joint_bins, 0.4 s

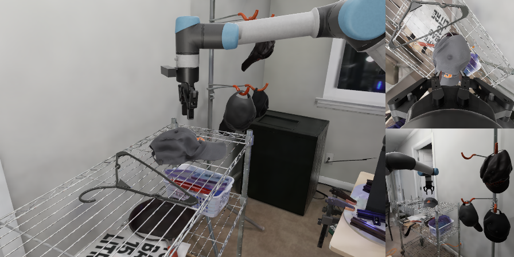R joints -147 -41 48 -98 -90 -27, 604 556 152, 0 0 -100, 87 -50 0, 48. Camera 38 1210 406, 60 -72 -34, -77 -64 0

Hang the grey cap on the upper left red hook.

129 132 122 130 128 128 121
